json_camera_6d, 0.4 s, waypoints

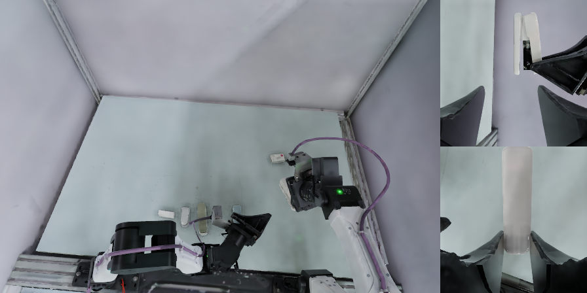R 239 166 829, -19 7 98, 94 -29 20, 28. L 133 228 830, 55 -65 52, 14 -55 -83, 59. Camera 938, 2 -54 -84
{"right": {"position": [0.239, 0.166, 0.829], "rotation": [-0.299, -0.954, 0.010, 0.935, -0.290, 0.202], "gripper": 0.028}, "left": {"position": [0.133, 0.228, 0.830], "rotation": [-0.820, -0.530, 0.214, 0.137, -0.546, -0.827], "gripper": 0.059}}

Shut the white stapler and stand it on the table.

{"right": {"position": [0.208, 0.189, 0.838], "rotation": [-0.178, -0.981, 0.083, 0.978, -0.167, 0.123], "gripper": 0.017}, "left": {"position": [0.061, 0.210, 0.828], "rotation": [-0.816, -0.572, 0.082, 0.302, -0.542, -0.784], "gripper": 0.060}}
